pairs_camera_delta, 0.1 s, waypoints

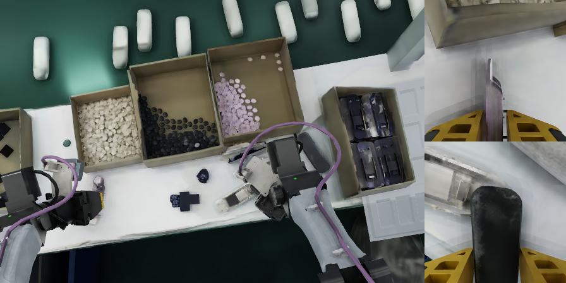R 131 121 1097, -11 16 98, 61 -77 20, 31. L -252 121 1085, 50 -17 85, 86 -3 -51, 13. Camera 1107, 0 -24 -97

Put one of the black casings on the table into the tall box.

R: position x=+10 y=-17 z=-68 rotation rx=+0.5 ry=+3.1 rz=+13.4 grip=-12 | L: position x=+0 y=-2 z=-51 rotation rx=+2.4 ry=-4.1 rz=+9.3 grip=+17
